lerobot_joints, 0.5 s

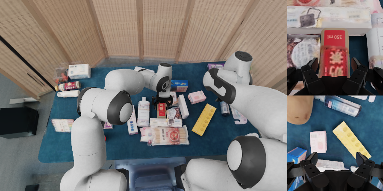R joints -12 -12 -6 -144 -2 131 17, 423 -384 222, 0 0 -100, -98 -20 0, 80. L joints -7 40 -30 -104 8 118 101, 429 -91 41, -43 4 -90, 9 100 1, 71. Camera 8 39 1064, 46 -1 -89, -6 -100 -2
{"right_j1.pos": -11.7, "right_j2.pos": -12.2, "right_j3.pos": -6.1, "right_j4.pos": -143.5, "right_j5.pos": -1.5, "right_j6.pos": 131.3, "right_j7.pos": 17.0, "right_grip.pos": 94, "left_j1.pos": -7.2, "left_j2.pos": 40.4, "left_j3.pos": -29.6, "left_j4.pos": -104.4, "left_j5.pos": 7.8, "left_j6.pos": 117.7, "left_j7.pos": 100.8, "left_grip.pos": 83}

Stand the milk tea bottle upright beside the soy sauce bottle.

{"right_j1.pos": -11.7, "right_j2.pos": -12.2, "right_j3.pos": -6.1, "right_j4.pos": -143.5, "right_j5.pos": -1.5, "right_j6.pos": 131.3, "right_j7.pos": 17.0, "right_grip.pos": 94, "left_j1.pos": -7.3, "left_j2.pos": 40.2, "left_j3.pos": -29.5, "left_j4.pos": -104.4, "left_j5.pos": 8.0, "left_j6.pos": 117.8, "left_j7.pos": 100.8, "left_grip.pos": 19}
